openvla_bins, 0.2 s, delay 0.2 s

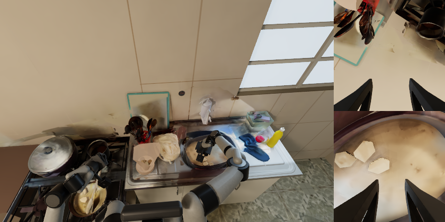R 250 308 1140, 2 70 71, -91 -29 31, 32. L -325 233 784, -3 -11 99, -82 57 4, 47. Camera 1221, -2 -71 -71

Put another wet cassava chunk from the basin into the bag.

132 130 131 128 130 128 93 128 128 128 128 128 128 137
